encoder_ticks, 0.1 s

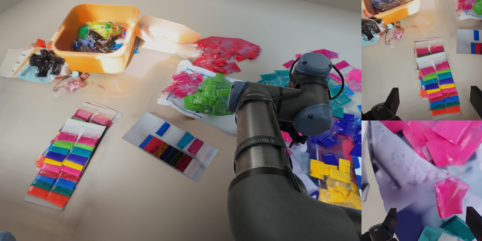R joints -76 -134 -70 -66 90 18, 760 -255 60, -1 0 -100, -8 -100 1, 85. L joints -45 -53 -110 -83 71 41, 373 373 437, 50 3 -87, 0 -100 -4, 88. Camera 196 -186 770, 55 27 -79, 44 -90 0
1183,524,1253,1291,3074,2255,85,1537,1450,791,1098,2851,2516,88

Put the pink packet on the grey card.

1148,528,1243,1298,3074,2219,84,1537,1450,791,1098,2851,2516,88
